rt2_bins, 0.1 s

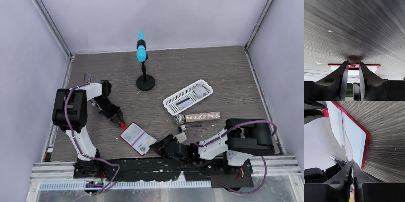R 93 37 37, 56 64 -52, -33 -40 -85, 2. L 230 206 14, -23 -25 -94, 75 -67 -1, 19. Camera -196 -2 953, 51 4 -86, -1 -100 -5

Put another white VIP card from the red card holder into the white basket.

0 128 128 130 128 128 127 255 128 128 128 128 128 128 255
